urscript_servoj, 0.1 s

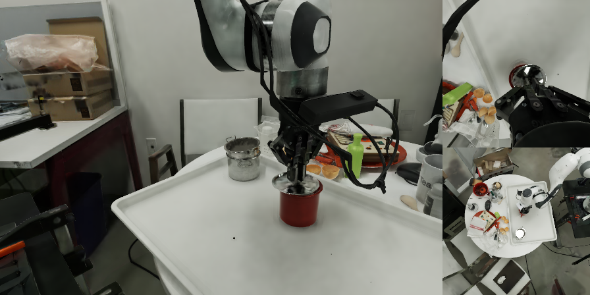R joints -29 45 21 -109 -32 148 -60, 602 -63 113, -2 0 -100, -97 26 1, 12. Camera 158 -363 403, 59 70 -39, 75 -66 -6
servoj([-0.4975, 0.7817, 0.3735, -1.9096, -0.5644, 2.5843, -1.0389])
rq_move(219)

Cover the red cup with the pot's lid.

servoj([-0.4879, 0.8194, 0.3670, -1.8673, -0.5705, 2.5956, -1.0573])
rq_move(255)
